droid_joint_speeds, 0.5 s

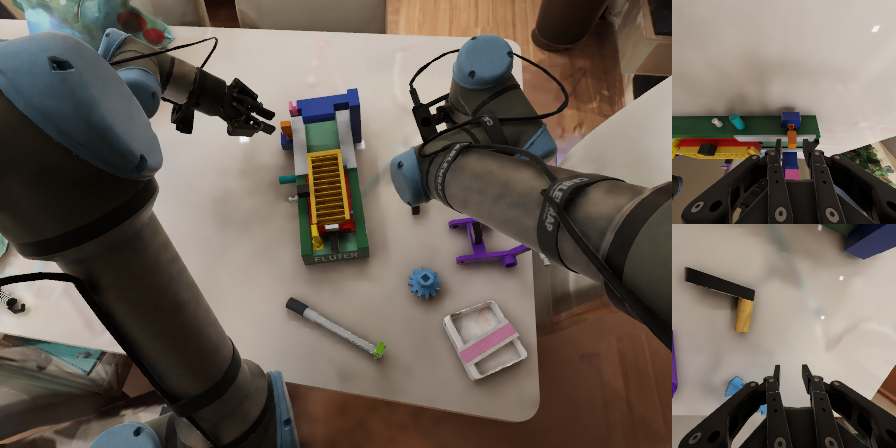R joints -56 -119 -102 -36 78 -81, 656 -94 53, 31 -2 -95, 87 40 27, 36. L joints -60 -119 -97 -70 46 -68, 647 303 91, 17 -68 -71, 97 25 -1, 35. Camera 84 12 758, 45 15 -88, 16 -98 -8

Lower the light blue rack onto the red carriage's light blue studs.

[-0.18, 0.01, 0.13, -0.42, 0.15, -0.88, 0.59, 0.00, 0.00, 0.00, 0.00, 0.00, 0.00, 0.59]
